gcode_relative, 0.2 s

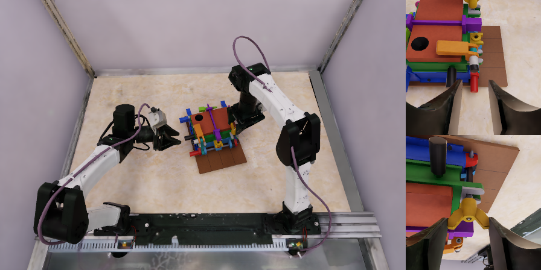R 328 -118 148, -6 -1 -100, -90 -43 6, 49. L 270 96 180, 22 -94 -25, -97 -24 6, 32. Camera -159 -17 945, 49 3 -87, 0 -100 -3

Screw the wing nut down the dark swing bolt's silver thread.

T1 G91 G1 X-0.2 Y-0.4 Z-0.1 A-0.1 B-0.3 C-7.9 S7.2
T2 G91 G1 X0.0 Y0.0 Z0.0 A0.0 B0.0 C0.0 S32.7
